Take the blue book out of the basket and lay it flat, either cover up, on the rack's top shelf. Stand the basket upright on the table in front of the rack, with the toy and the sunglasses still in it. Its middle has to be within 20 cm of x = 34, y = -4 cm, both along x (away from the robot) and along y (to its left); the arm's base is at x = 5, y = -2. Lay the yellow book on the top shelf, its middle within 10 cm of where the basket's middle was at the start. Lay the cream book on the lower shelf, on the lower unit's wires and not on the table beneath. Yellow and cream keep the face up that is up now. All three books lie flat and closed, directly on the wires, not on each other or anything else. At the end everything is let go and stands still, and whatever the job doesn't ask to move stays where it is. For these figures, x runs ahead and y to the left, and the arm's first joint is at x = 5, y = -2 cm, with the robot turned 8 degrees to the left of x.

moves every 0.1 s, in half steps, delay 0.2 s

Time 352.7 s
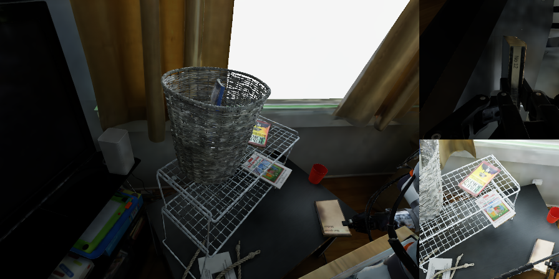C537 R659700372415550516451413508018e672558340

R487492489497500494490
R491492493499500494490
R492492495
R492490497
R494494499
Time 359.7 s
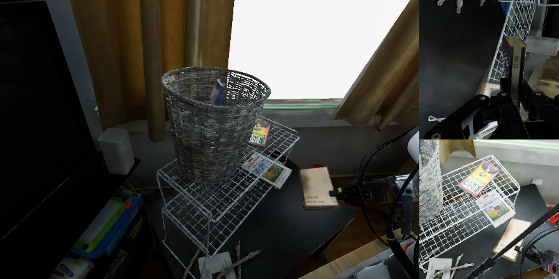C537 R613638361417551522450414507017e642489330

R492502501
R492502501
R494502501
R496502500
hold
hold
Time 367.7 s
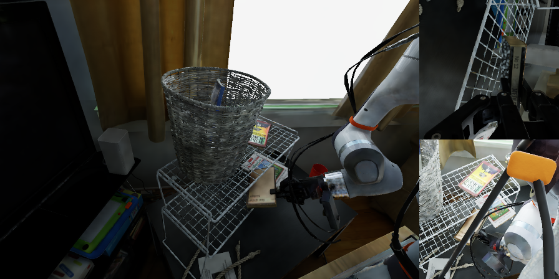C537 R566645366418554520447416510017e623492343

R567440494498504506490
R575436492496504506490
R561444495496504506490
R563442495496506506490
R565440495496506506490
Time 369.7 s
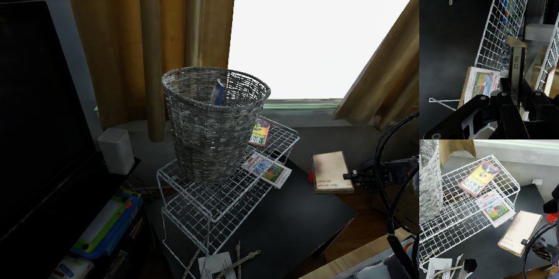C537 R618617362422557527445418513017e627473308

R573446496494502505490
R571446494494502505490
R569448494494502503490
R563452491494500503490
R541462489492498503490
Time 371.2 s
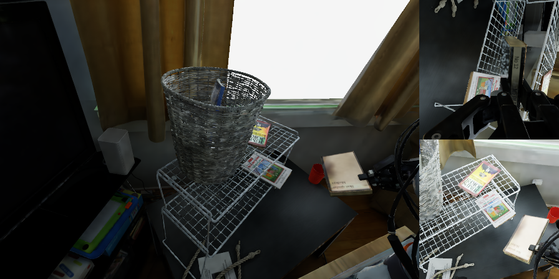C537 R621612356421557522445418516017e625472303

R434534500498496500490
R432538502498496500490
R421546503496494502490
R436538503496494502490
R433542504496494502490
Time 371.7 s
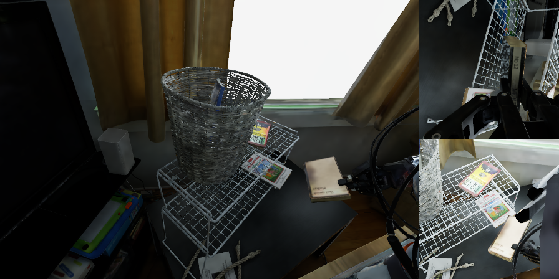C537 R606619355420558518444418516017e623472307

R429544510
R419548511498496502490
R435540509
R431542510498494502490
R428544516500496504490
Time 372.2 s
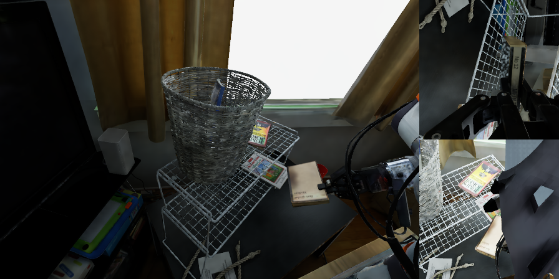C537 R594624355420558516444418516017e623474313

R418548521
R434542521
R432544524500498504490
R429546532
R419550537502500504490
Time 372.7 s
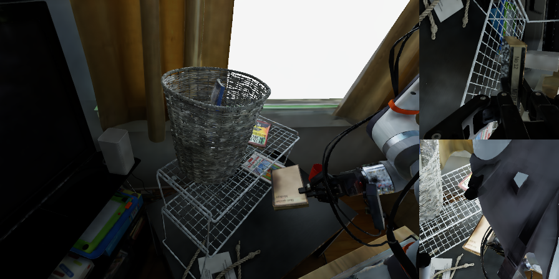C537 R580630356419556514446417514017e621478323

R431544530
R427546530502498504490
R425550532502498504490
R417552537503500506490
R429548530
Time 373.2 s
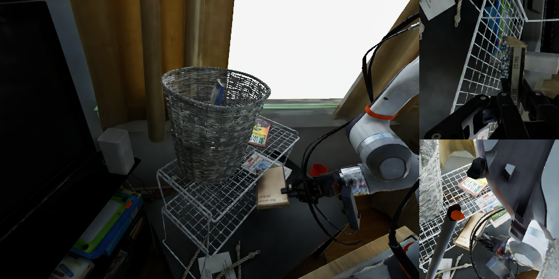C537 R569635359418554515447416513017e620483331

R425550530
R421554531502498504490
R417554535
R427550530502498504490
R438556525
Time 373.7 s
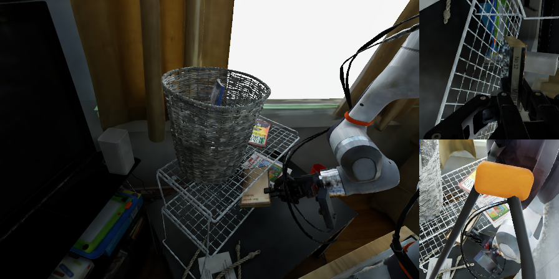C537 R555641364416551517450414511017e618490342

R452558522
R460558519
R464554517
R469548513
R473542514
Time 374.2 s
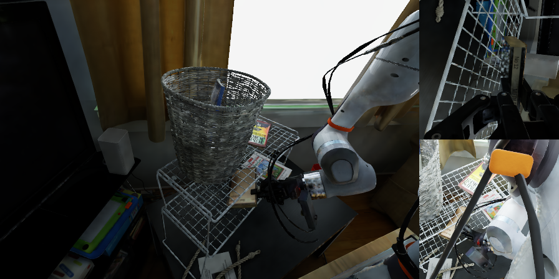C537 R547647366415550517451413510017e616497349

R475538512
R477536512
R477536510
R475536510
R479530508
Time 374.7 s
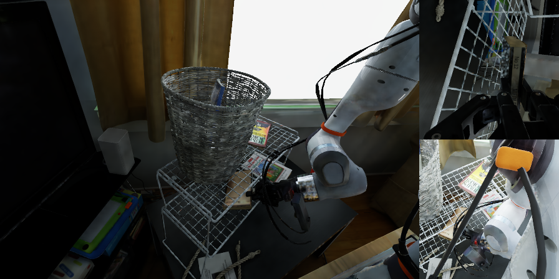C537 R544651367415550517451413510017e616502353

R483526507
R487522507
R490520505
R492518505
R492516503
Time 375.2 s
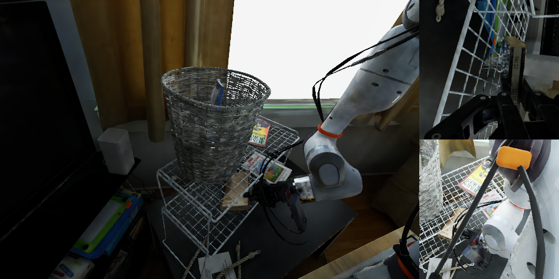C537 R542653368415550517451413510017e615504354

R494512501
R498508502
R504504502
R506500502
R506498502
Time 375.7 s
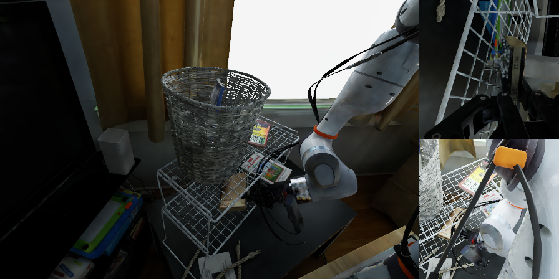C537 R540655368415550516451413510017e614506356

R504496500
R504496500
R502496500
R502496500
R502496500
R502496500
R502496500
R502496500500502500540
R500496500500502500540
R500496500500502500540
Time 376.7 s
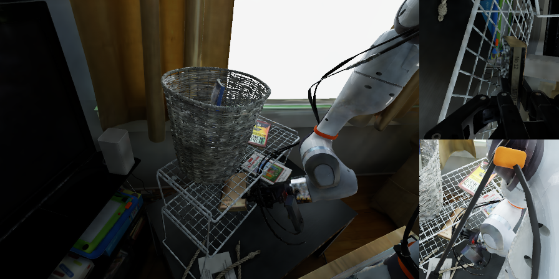C537 R541656368415550516451414510017e614507356

R496494500502500502540
R494492498502500502540
R494492498502500502540
R492492497502500502533
R492492497502500502523
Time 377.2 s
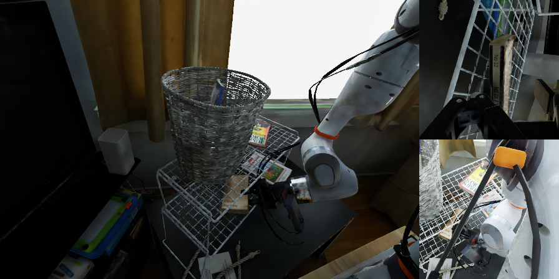C537 R541656369415551517450414511065e614506356

R511492493502500502513
R531492489
R553490486500498500500
R567490486
R580480477494488496500
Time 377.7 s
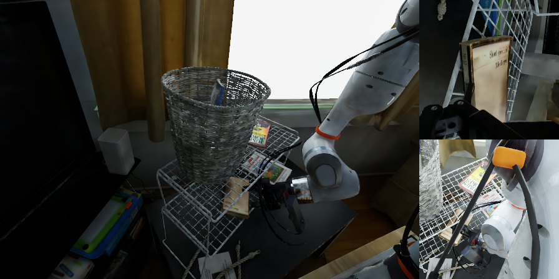C537 R542655368415550517451414511088e614505355

R589470469489482493500
R570472474487482493500
R572456474483478489500
R579446469479472482500
R577422472478472478500
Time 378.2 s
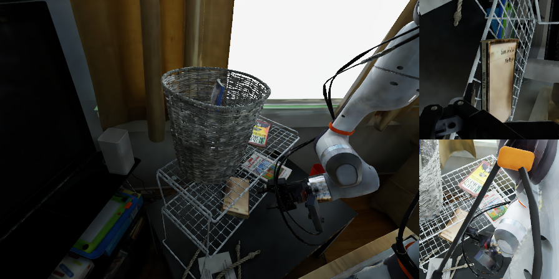C537 R555652364415552511448415509088e618499350

R574398482478476474500
R559374495480484474500
R548356502484488473500
R538344507486492473500
R530336507486492475500
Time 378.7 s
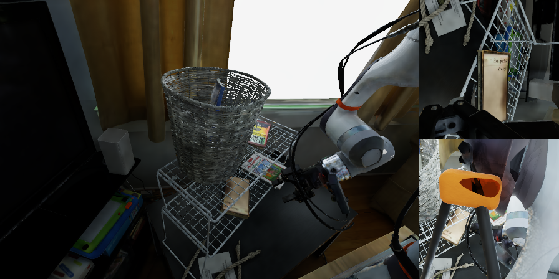C537 R566637362420560492440421510088e615485334

R528336506486494473500
R528338506486494473500
R525342508486496473500
R521344510486496473500
R515348517488496473500
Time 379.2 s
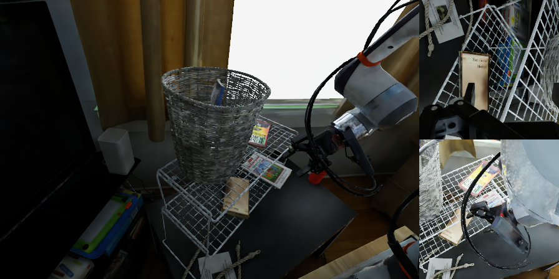C537 R569608365428568483430429511088e608470302

R508350525488494473500
R499352530488494471500
R491354533486492471500
R479358536487492469500
R471360540487490469500
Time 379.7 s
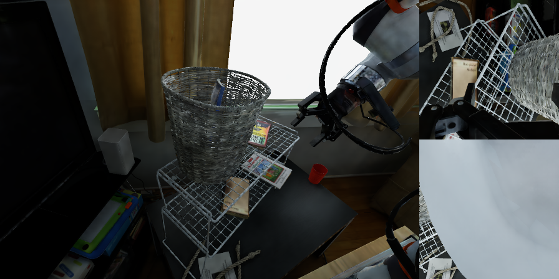C537 R568576366438575475421439512088e603469279

R464362543489490469500
R462362547489490469500
R458366549489490469500
R455370552489490469500
R447388554491492467500
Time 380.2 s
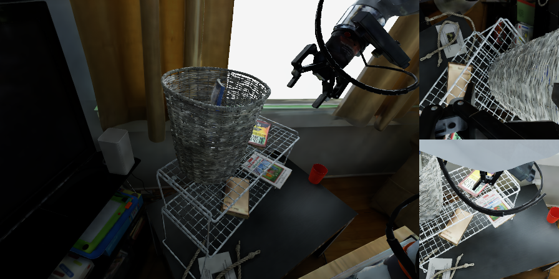C537 R559550369451581467413451508088e601470276

R439402555493492467500
R431426554497492470500
R426444550501494470500
R440462547502496474500
R436476543504496476500
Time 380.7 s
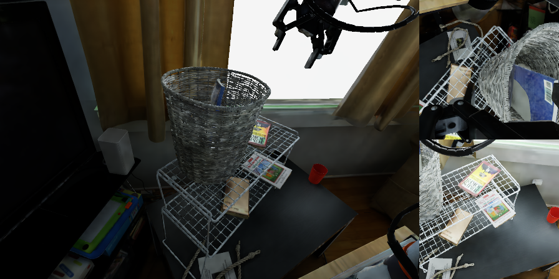C537 R547533371465587464407464503088e600470281

R430484540508498477500
R430490540508498477500
R420498539512500477500
R414506543516500477500
R406512544520500480500
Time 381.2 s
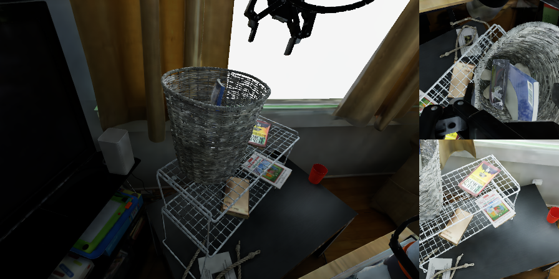C537 R534529371478591466403476497088e599469287

R430510544515502485500
R426510544515502487500
R422510548517502485500
R408514546519502484500
R420510543517502489500
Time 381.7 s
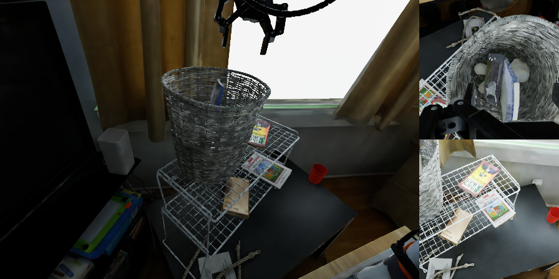C537 R520531371490596473401487493088e597470293

R414510543517502489500
R410510545517502489500
R398512546519500488500
R412508543515502493500
R404510542515502493500
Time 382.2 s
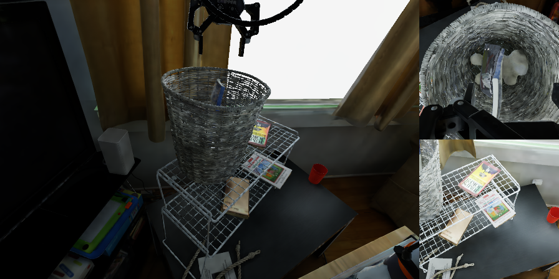C537 R508534370501598483401499489088e594472301

R402512546515504493500
R396512543517502491500
R411512537513504493500
R421510535509504493500
R431508538506506495500
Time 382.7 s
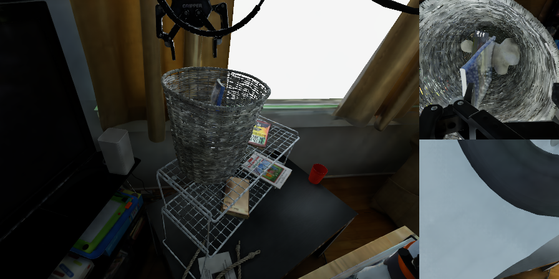C537 R493537371509599494401508485088e588476312

R439506539506506495500
R444508539506506497500
R451508538506508497500
R459508537506508497500
R463506537506508499500
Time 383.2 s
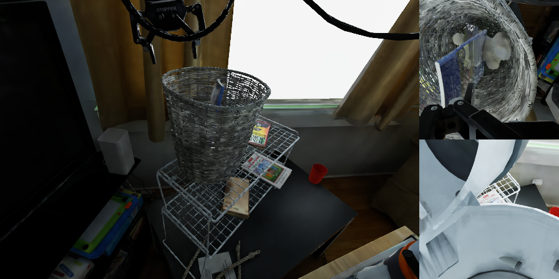C537 R482538370515599499402514483088e579482320

R467506537504508498500
R469506536504508498500
R469508536504508498500
R473510536504508498500
R479510536504508500500
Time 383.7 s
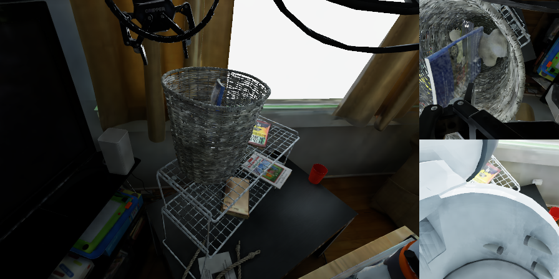C537 R479539370517599501403517483088e575486322

R485508537504508500500
R489506537504510500500
R491504535504510500500
R489506533504510500500
R490506529502508502500
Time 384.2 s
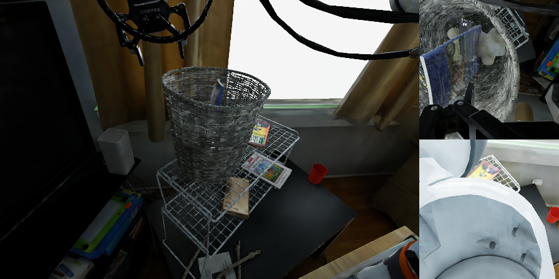C537 R477539371518598502403518483088e572488323

R490504521
R493498511
R498494504
R500492498
R502494496
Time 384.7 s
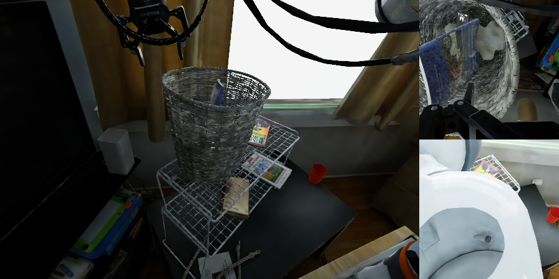C537 R476541375517598502402517487088e570491326

R502496496
R504498498
R506500499
R506500501
R506500501
R506500501
R506500501
R506500501
R506500501
R504502500
R504502500
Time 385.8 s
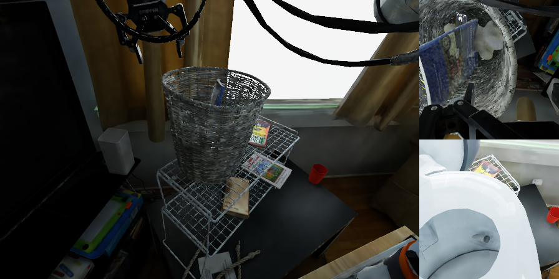C537 R475540375517599502402517487088e570491325

hold
hold
hold
hold
R496500500
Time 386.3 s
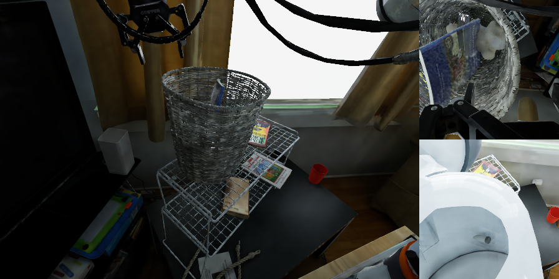C537 R476540375518598502402518488088e570490325

R496500500
R496520500
R494540499
R494556499
R496566500
R496568498
R498568496
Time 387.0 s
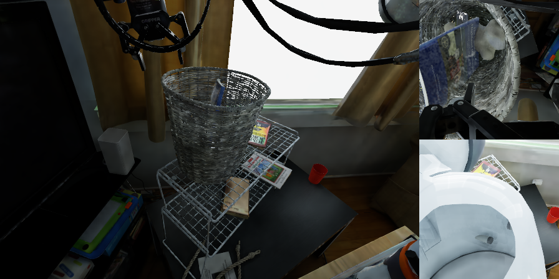C537 R476545376518598503403518487088e571490326

R499546494500502502460
R499524492500502502460
R497506492500502504460
R495496494500504504460
R495494494498504504460
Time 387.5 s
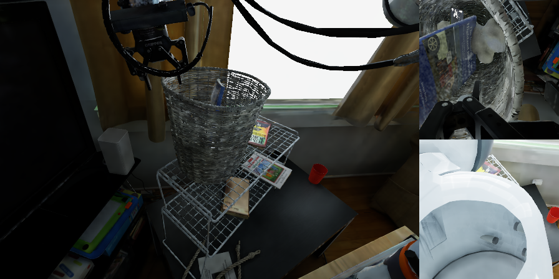C537 R476555376519598503403519486070e572490326

R493496493498504504460
R492500495498502504460
R494502498500502502466
R496502498500502502476
R498502498500500500486
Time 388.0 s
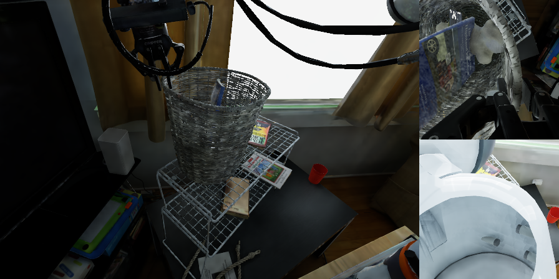C537 R476554375518598502402518487019e573489326

R500500498500500500489
R500500498500500500489
R500500498500500500489
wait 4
R500476498
R500452498
R500430500
R502408500
R504416500
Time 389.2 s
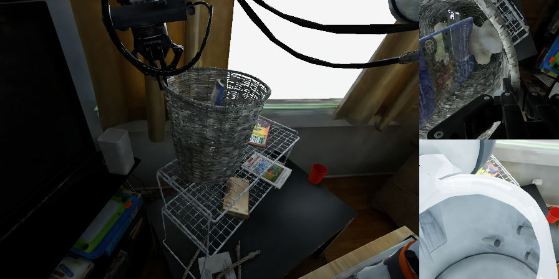C537 R475554375516599502402517487011e573489325

R504436500
R508456503
R510470505499498494490
R510474505499498494490
R508474505
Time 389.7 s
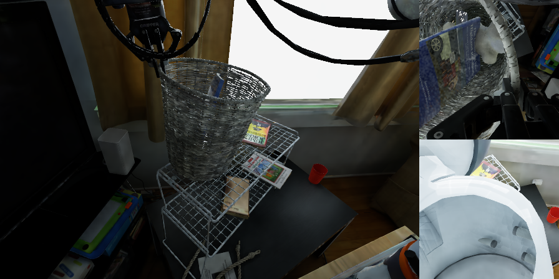C537 R474546375515599503402515488012e572489324

R503476506
R501480508
R499486512
R499492514
R499496512
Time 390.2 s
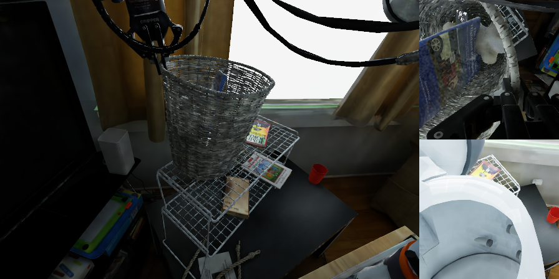C537 R475543374517598501402517487012e571489324

R499500508
hold
hold
hold
hold
